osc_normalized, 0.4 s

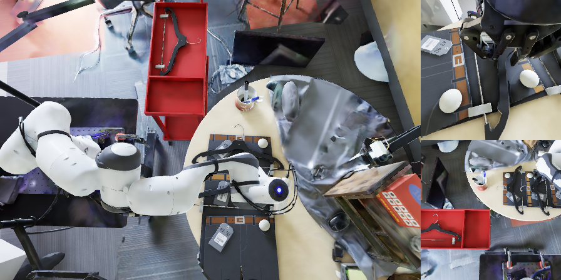R 738 -154 43, -8 3 -100, 30 95 0, 38. Camera 559 -212 1197, 0 24 -97, 100 0 0

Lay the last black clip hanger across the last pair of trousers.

[-0.196, 0.470, 0.195, 0.024, 0.034, -0.122, 0.00]
